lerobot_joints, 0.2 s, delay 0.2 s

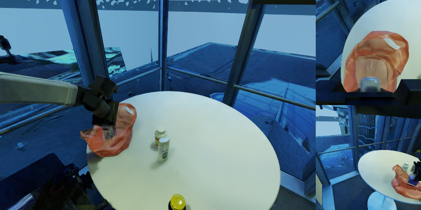R joints 12 101 72 -24 -17 -21, 409 124 112, 50 41 -76, 63 -78 0, 38. Camera 151 -358 553, 65 54 -54, 65 -76 4
{"j1.pos": 12.1, "j2.pos": 100.9, "j3.pos": 71.6, "j4.pos": -23.6, "j5.pos": -17.2, "j6.pos": -20.8, "grip.pos": 52}

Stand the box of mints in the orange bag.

{"j1.pos": 12.0, "j2.pos": 102.6, "j3.pos": 68.0, "j4.pos": -18.8, "j5.pos": -17.1, "j6.pos": -20.8, "grip.pos": 0}
